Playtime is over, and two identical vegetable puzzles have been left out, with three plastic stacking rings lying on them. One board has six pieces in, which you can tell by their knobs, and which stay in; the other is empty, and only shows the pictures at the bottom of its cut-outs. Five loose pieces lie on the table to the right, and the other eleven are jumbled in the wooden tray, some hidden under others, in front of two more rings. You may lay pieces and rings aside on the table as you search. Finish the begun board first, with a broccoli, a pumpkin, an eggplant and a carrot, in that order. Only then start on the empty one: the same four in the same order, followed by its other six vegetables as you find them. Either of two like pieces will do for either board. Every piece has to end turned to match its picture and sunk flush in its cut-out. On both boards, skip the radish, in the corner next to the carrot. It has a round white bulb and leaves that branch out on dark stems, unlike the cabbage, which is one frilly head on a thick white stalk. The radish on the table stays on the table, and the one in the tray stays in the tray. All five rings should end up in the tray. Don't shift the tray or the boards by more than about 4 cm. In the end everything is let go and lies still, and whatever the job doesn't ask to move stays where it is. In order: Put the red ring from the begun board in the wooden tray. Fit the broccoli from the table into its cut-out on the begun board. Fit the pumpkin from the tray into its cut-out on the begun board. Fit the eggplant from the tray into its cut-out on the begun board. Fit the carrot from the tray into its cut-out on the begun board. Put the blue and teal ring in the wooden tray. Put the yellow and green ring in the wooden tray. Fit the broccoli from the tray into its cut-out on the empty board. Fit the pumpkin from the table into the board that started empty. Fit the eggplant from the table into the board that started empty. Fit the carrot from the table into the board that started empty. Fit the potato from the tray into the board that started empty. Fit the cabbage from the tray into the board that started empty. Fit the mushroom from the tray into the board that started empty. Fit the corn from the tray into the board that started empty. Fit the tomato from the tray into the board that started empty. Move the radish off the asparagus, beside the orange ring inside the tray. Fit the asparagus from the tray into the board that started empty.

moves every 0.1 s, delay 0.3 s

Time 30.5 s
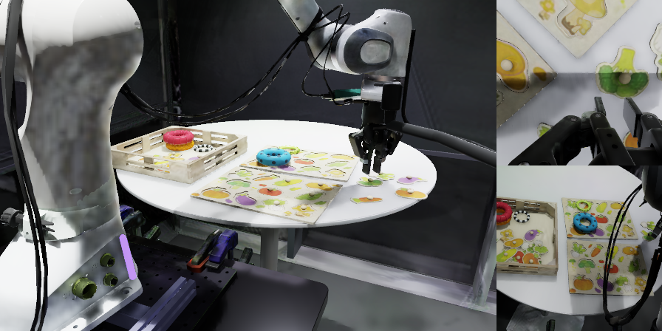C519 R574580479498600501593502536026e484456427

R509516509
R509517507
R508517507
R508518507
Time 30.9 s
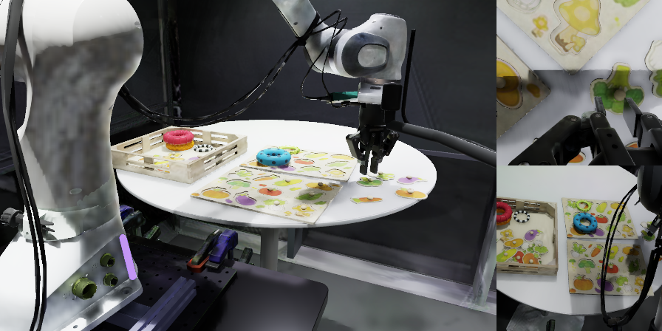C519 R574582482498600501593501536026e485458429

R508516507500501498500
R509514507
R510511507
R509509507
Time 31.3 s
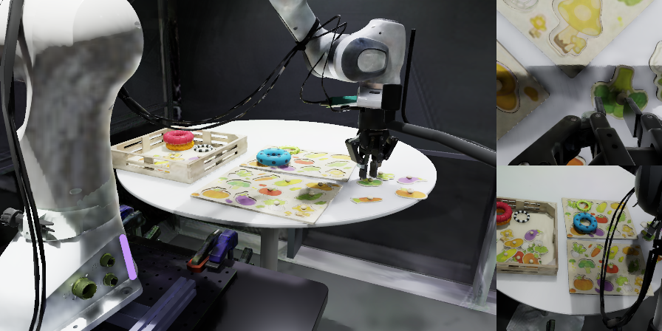C519 R573585482498600500593502536026e485460430

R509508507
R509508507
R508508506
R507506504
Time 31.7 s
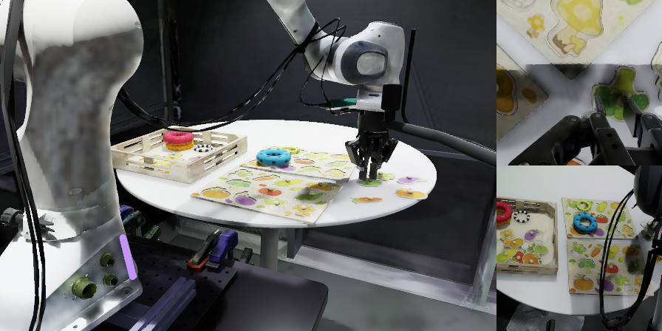C519 R574586482499600500593501536026e485461430

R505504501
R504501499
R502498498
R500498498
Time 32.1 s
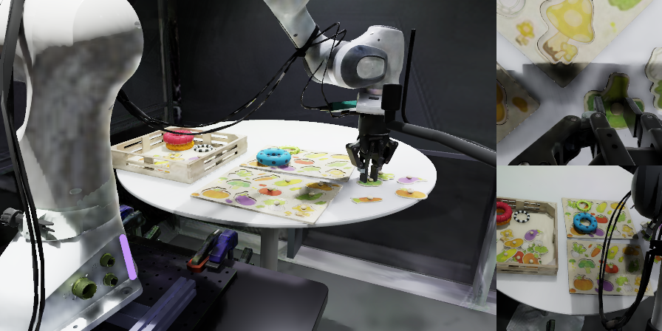C519 R575588484500600500593500536026e486463431

R499498498
R498498499
R498498499
R498499499
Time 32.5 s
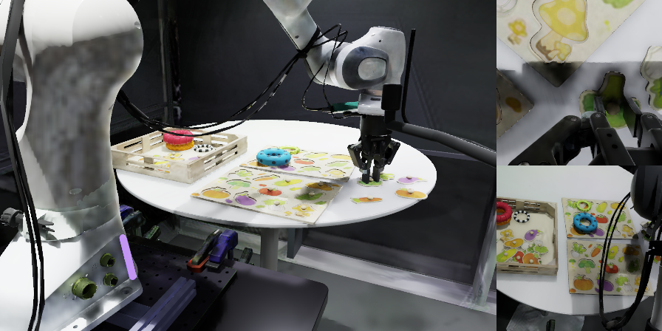C519 R576588484500600500594500535026e486464431

R497499499
R497499499
R497499499
R497499499
R497499499
R497499499
R497499499
R497499499
R498499499
R498499499
R499499499
R499498499
R499498499500500500474
R499499499500500500474
R499499499500500500478
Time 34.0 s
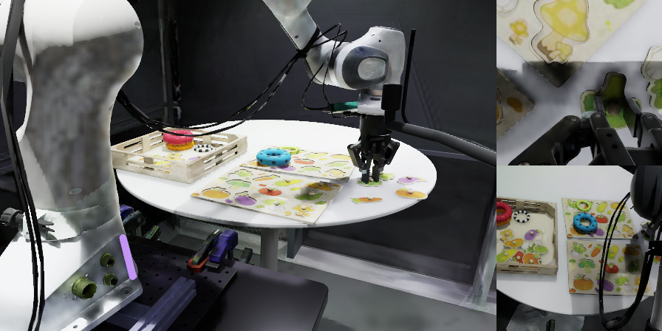C519 R576588484500600500594500535026e486464431

R499499500500500500487
R500499500500500500488
R500500500500500500488
hold
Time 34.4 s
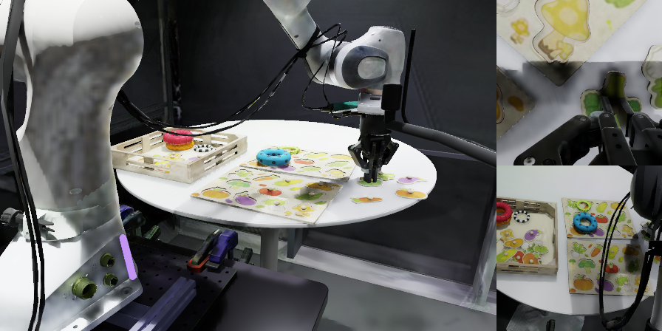C519 R576588484500600500594500535013e486463431

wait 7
R500490500500498500490
R500480500500495500490
R494473500500487500490
R489469498500480500490
R479476495499475500490
R471484493498472500490
R465492493498471500490
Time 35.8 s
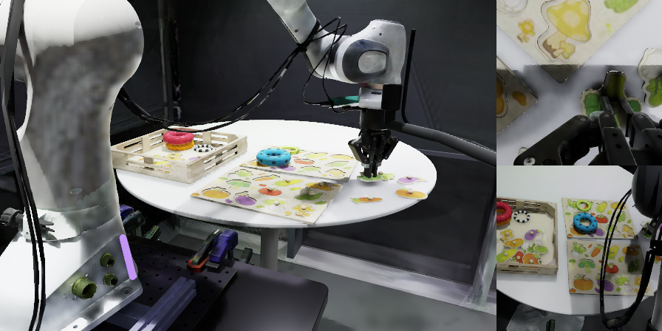C519 R576584485500600501591500541013e485461430

R462497494499470499490
R464498495499470498490
R465498495500470498490
R466497495500470498490
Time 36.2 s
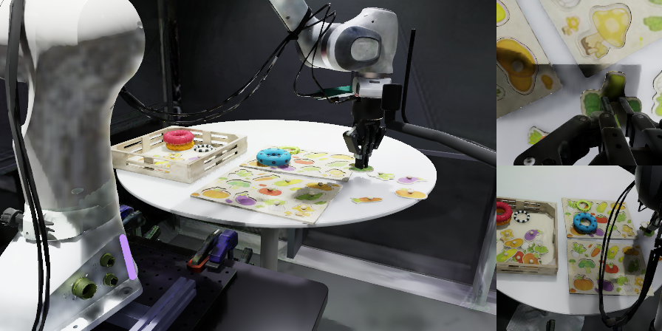C519 R568579484498600500578501562013e481454428

R467496495501470498490
R467495495501470497490
R468495496501470497490
R468495496501470497490
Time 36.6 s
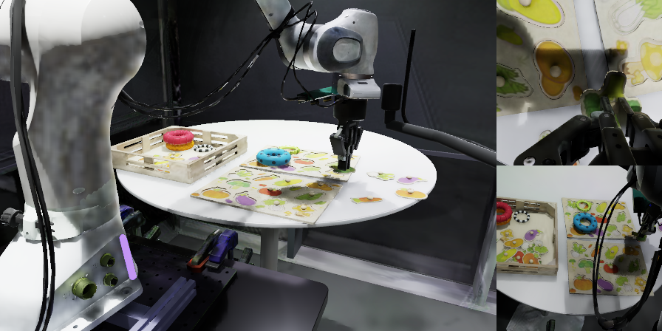C519 R557579483497600499558502581013e477448425

R468495497501470497490
R469495497501470497490
R469495497501470497490
R470494498501470497490
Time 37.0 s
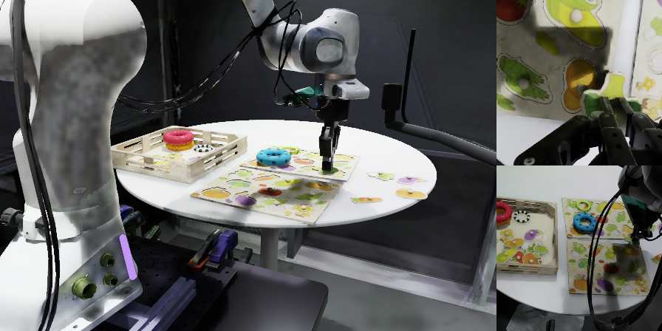C519 R547579481498600499533502594013e474443422

R471494498501470497490
R471494499501469497490
R471494499502469497490
R471494500502470497490
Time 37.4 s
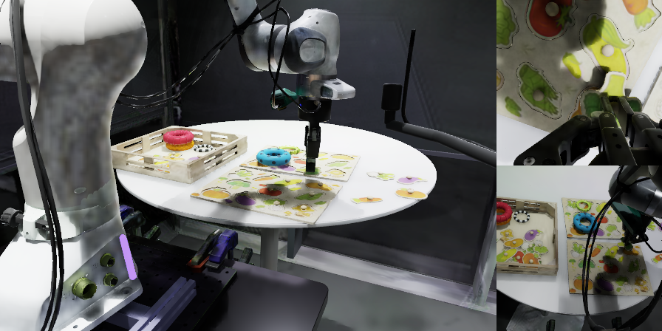C519 R536579480498600499506501600013e471439419

R472494500502470497490
R472494500502470497490
R472494501502470497490
R472493501502470497490
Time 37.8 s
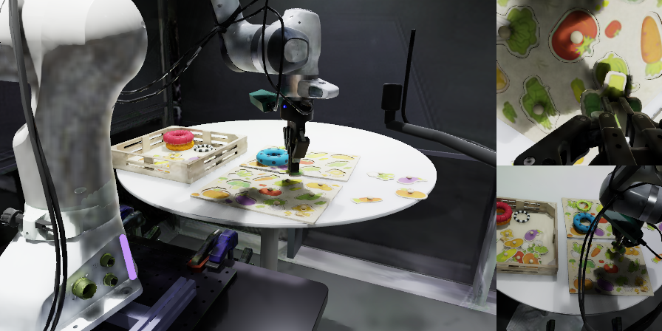C519 R526579479498600498477501597013e468435415

R473493502502470497490
R473493502502470497490
R473493502503470498490
R473494503503470498490
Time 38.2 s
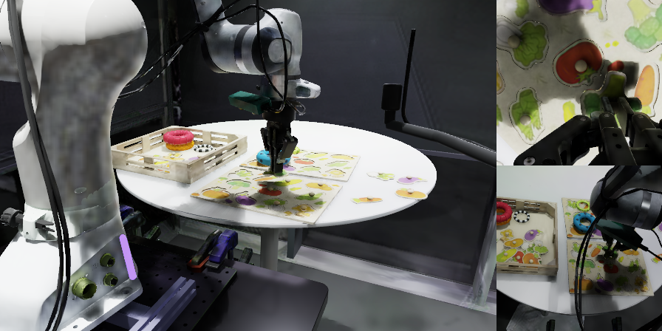C519 R516579477498600498451501587013e465432412

R473494503503470497490
R474494503503470497490
R474494503503470497490
R477499504503470498490
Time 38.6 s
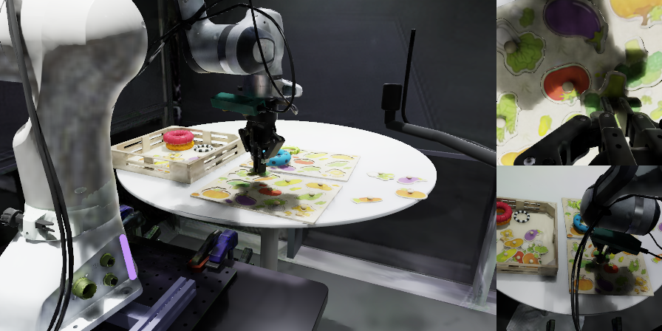C519 R506579476497600498428500570013e463430409

R481503505503472498490
R489504506503478497490
R497508507503483497490
R503509508503487497490
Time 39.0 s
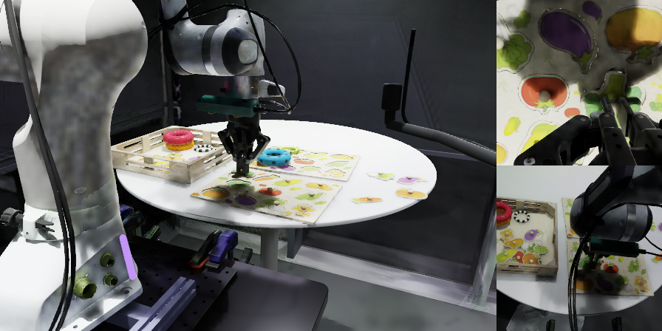C519 R496580475497600497412499547013e460428407

R506510510503490498490
R507512511503491498490
R508512512503493498490
R508510512502494498490
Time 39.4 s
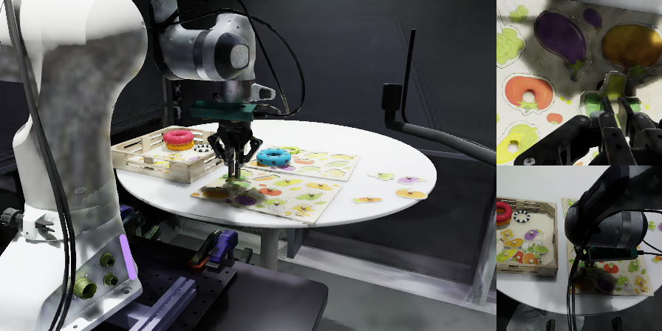C519 R492582473498600497405499533013e460428407

R509507512502496498490
R509505513503497498490
R510503514503497498490
R510504514503497498490
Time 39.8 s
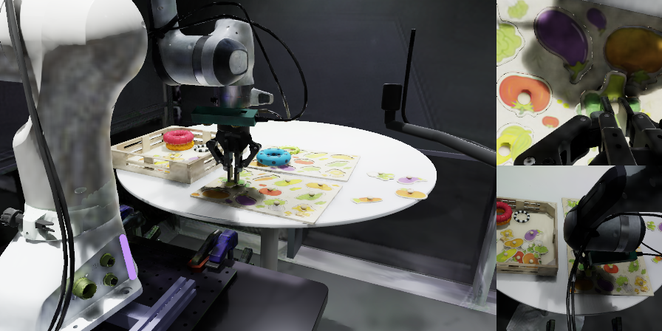C519 R491584473498600497404499528013e461429409

R509505513503498498490
R509506513503498498490
R509507513503498498490
R509506513503498498490
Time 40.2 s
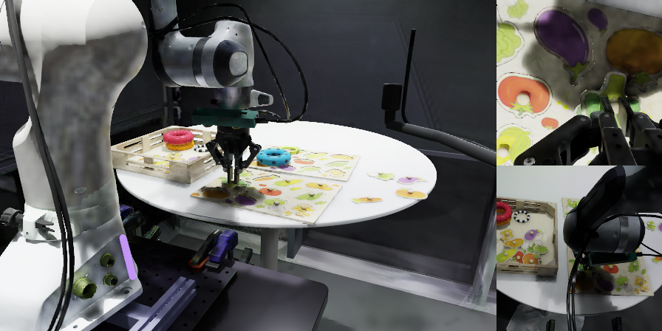C519 R491585473498600497404499527013e461429410

R509506513503498498490
R509504513502498498490
R509503513502498498490
R509503513503498498490
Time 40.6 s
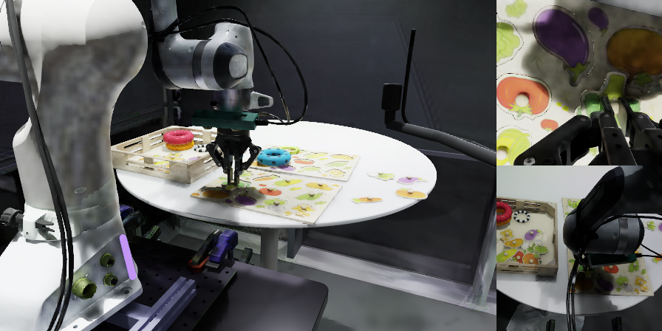C519 R491586473498600498404499527013e461430410

R509502514503498498490
R508503512
R507502510
R504502507
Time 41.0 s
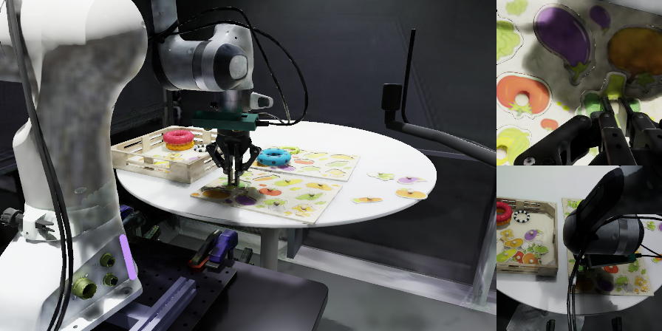C519 R492586474499600498403500526013e461430411

R502502504
R500502501
R499502500
R499502499
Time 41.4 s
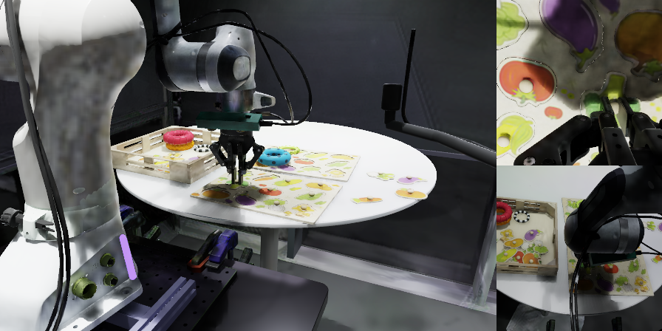C519 R494587476500600500403500525013e463431412

R499502499
R499501499
R499500500
hold
R499500501
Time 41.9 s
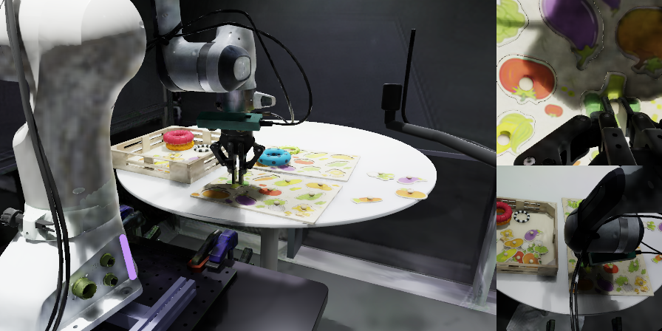C519 R494587477500600500403500525013e463431412

R500500501
R500501502
R500501502
R500501502
R500501502
R501499502
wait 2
R500500500
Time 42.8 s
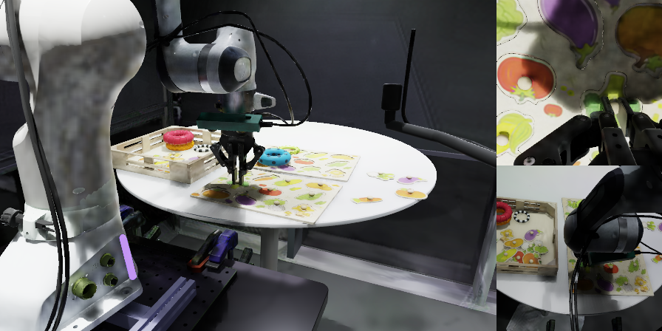C519 R494587477500600500403500525013e463432412

hold
R499501499
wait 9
R499501499499500500514
R500500500499500500514
R500500500499500500514
R500499500500500500505
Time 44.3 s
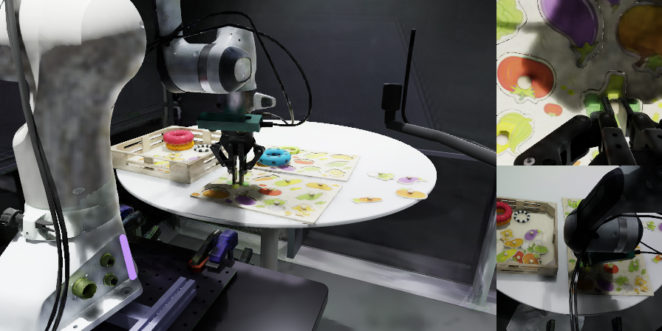C519 R494587477500600500403500525013e463432413

hold
hold
hold
hold
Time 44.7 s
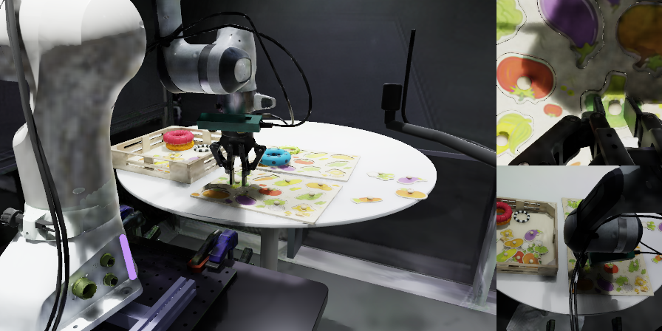C519 R494587477500600500403500525027e463431412

R500488500
R500477500
R493460504501501499500
R485442507501502497500
R472444512502502496500
R461452514502502496500
R455466513502502496500
R467479504501502497500
R468486504501502498500
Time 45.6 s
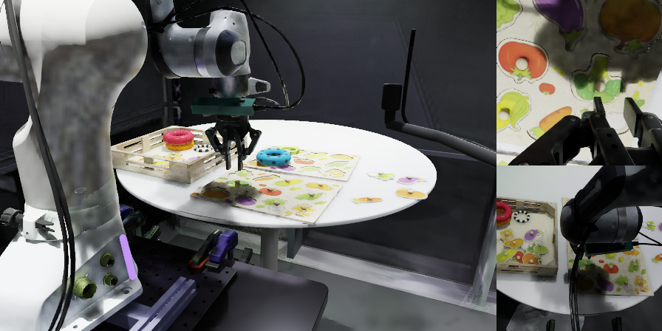C519 R490578482503600501404502527027e459428408

R467488506501502497500
R462488511502502497500
R469488508502501497500
R468487511502501497500
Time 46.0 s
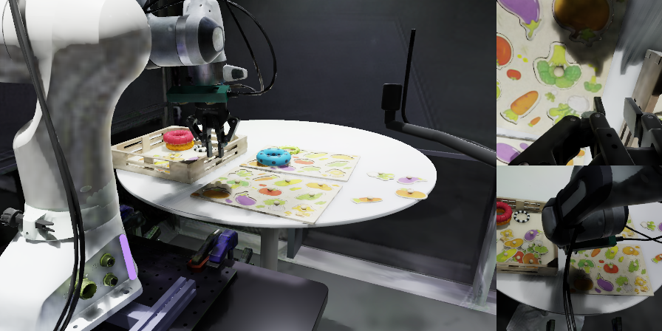C519 R479573487505600503404504528027e453426405

R468486514503502497500
R464486518503502497500
R472486515503502497500
R472489515502502497500
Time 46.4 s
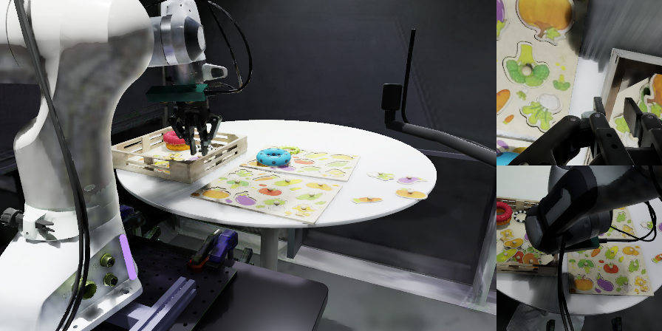C519 R468573490508600504405507530027e450426406

R476492513502502497500
R478495513501502497500
R480497512
R484498511500501498500
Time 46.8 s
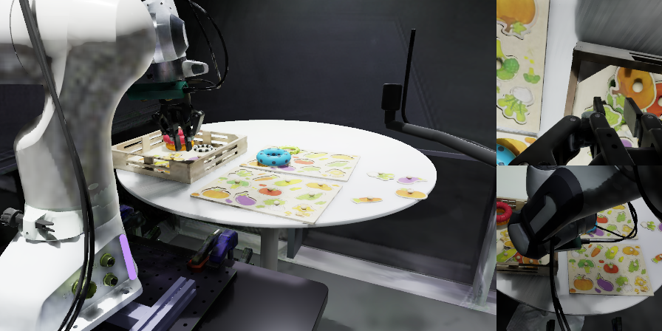C519 R458571494511599507405508531027e447426407

R491501508
R496503505500501498500
R499505503
R500506503
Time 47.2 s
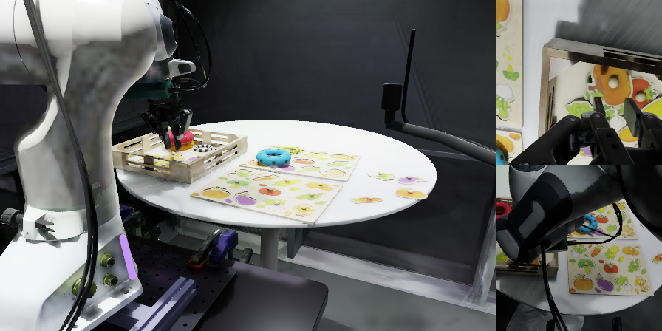C519 R451571497512599508406509533027e445426408

R501506504501501498500
R501505506
R501503506
R502500506
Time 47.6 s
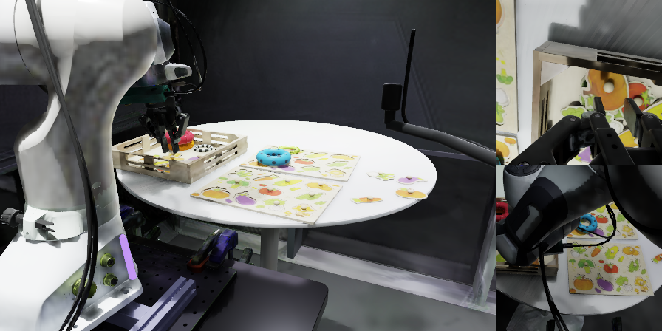C519 R450574497513599507406510533027e444428410

R503498505
R504496505
R504495505
R503495504
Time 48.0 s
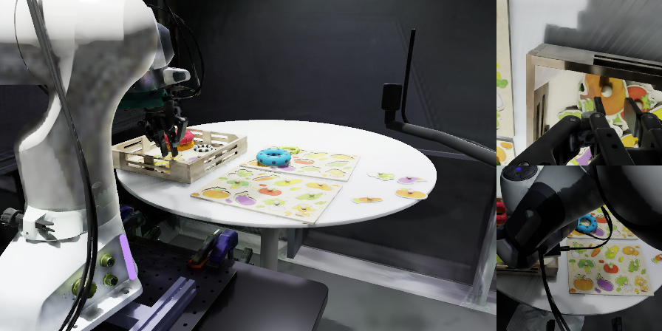C519 R449576497514599507407511534027e444429412

R503495504
R502495503
R502496502
R501497501
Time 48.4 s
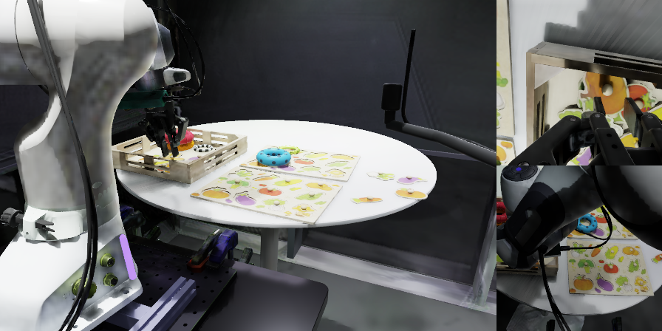C519 R450576498514599507407511534027e444429412

R500498499
R500498499
R500498498
R500498498
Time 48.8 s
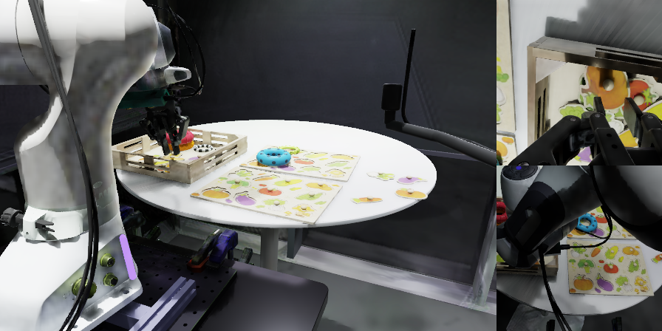C519 R450576499515599508407511534027e443429412

R500498498
R500498498
R500499498
R500499498
R500500497
R500500497
R500500497
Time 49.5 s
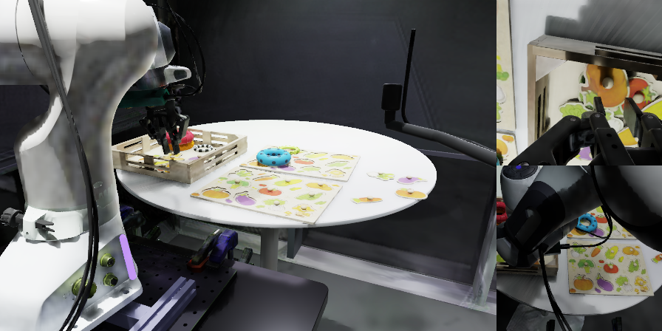C519 R450575499515599509407511534027e443429412

R500500498
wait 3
R500507498
R501513497501500499500
R501517496
R500516499
R499517501
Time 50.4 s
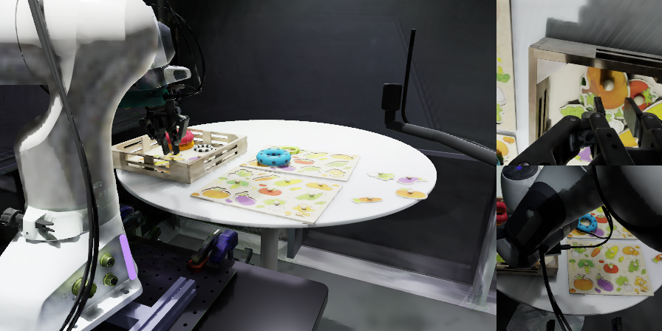C519 R450576498515599508407511534027e443428412

R499516503
R499517503
R499517503
R499518503
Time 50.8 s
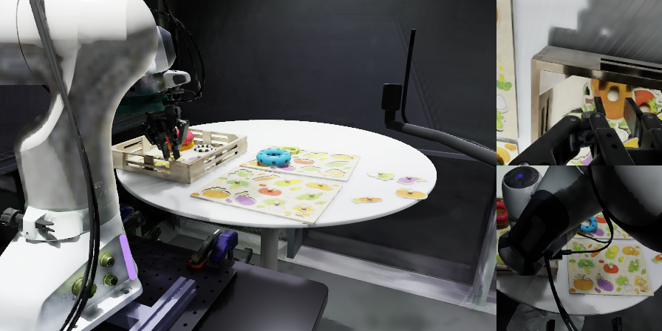C519 R451578496516598509407512534027e443429413

R499517503
R499514504
R499511504
R499509505
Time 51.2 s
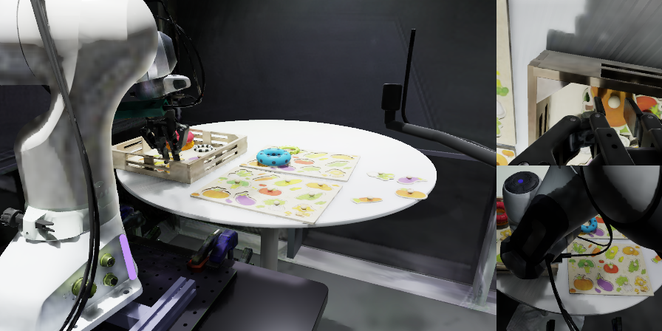C519 R451581496516598509407512534027e443430414

R500507505
R500507505
R500507505
R499507505
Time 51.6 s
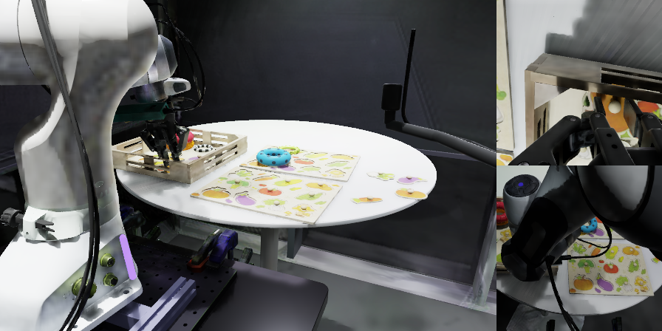C519 R451582495516598509407512534027e443431416

R499506504
R500503504
R501501505
R501499504
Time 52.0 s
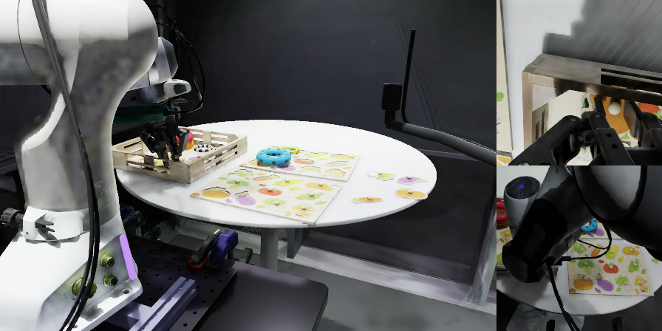C519 R451584495515598509407511534027e443431416

R501499503
hold
hold
hold
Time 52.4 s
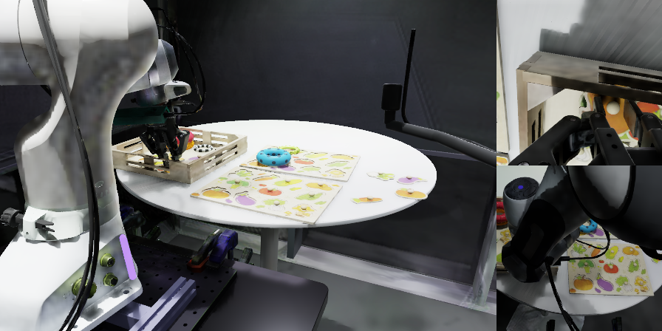C519 R451584497515598510407511534027e443432418

R500500498
R500500498
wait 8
R500499499501500500474
R500499499501500500474
R500499499501500500478
R499499499501500501487
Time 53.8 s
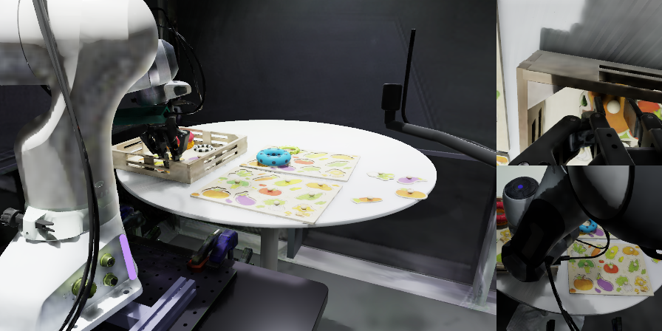C519 R451584497516598509407512534025e443432418

R499499499501500501488
R499499499501500501488
R499499499501500501488
hold
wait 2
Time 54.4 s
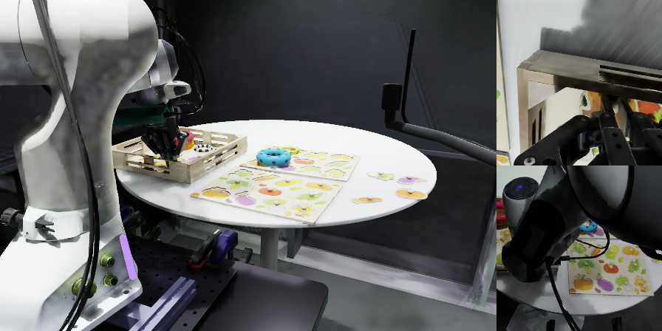C519 R451584497516598510407512534012e443432418

hold
hold
hold
hold
